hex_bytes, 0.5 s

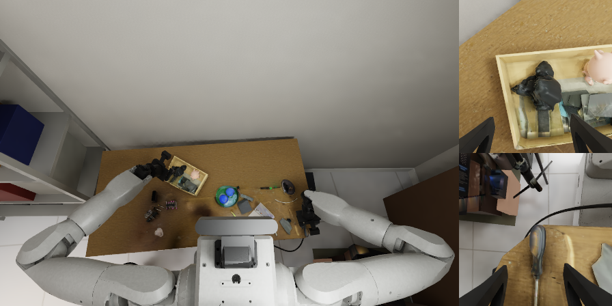R 406 1243 187, 18 88 -44, -98 14 -12, 51. L -313 1180 470, 32 83 45, 81 0 -58, 69. Camera 1315, 1 90 43, 100 -1 0

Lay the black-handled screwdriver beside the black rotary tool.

82E7F38D48008008007108008008008008008003A2
